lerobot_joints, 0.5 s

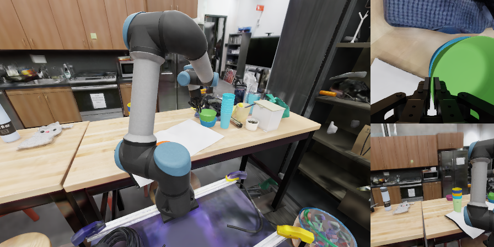R joints -225 -68 99 -122 -104 -4, 471 -374 99, -16 -18 -97, -64 -72 25, 4. Camera -360 127 520, 79 -38 -48, -43 -90 0
{"j1.pos": -225.5, "j2.pos": -68.1, "j3.pos": 99.4, "j4.pos": -122.3, "j5.pos": -104.1, "j6.pos": -4.0, "grip.pos": 5}

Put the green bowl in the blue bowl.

{"j1.pos": -226.0, "j2.pos": -66.4, "j3.pos": 101.5, "j4.pos": -126.0, "j5.pos": -104.3, "j6.pos": -4.5, "grip.pos": 0}
